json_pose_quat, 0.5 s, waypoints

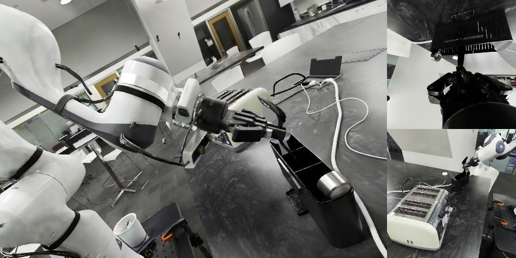R 508 -182 191, 60 -54 -59, 62 78 -8, 13. Camera 311 -536 407, 13 94 -30, 84 -27 -47
{"arm": {"position": [0.508, -0.182, 0.191], "rotation": [0.415, 0.276, 0.847, -0.185], "gripper": 0.013}}

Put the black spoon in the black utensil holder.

{"arm": {"position": [0.508, -0.178, 0.164], "rotation": [0.457, 0.286, 0.821, -0.187], "gripper": 0.001}}
